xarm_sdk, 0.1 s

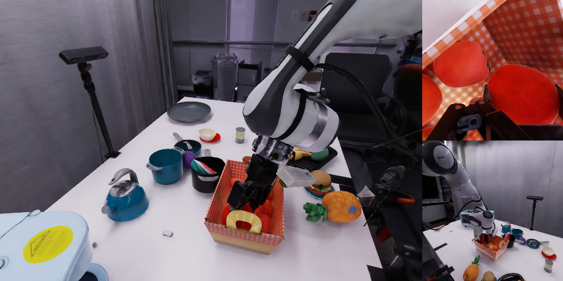R 571 125 70, 26 42 -87, 46 73 50, 69. Camera 518 512 525, 27 -81 -51, -95 -32 0
arm.set_servo_cartesian([571.0, 125.0, 70.1, 150.3, -0.3, 148.0])
arm.set_gripper_position(664)

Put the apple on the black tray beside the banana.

arm.set_servo_cartesian([563.7, 115.5, 115.0, 150.1, -0.2, 147.9])
arm.set_gripper_position(278)
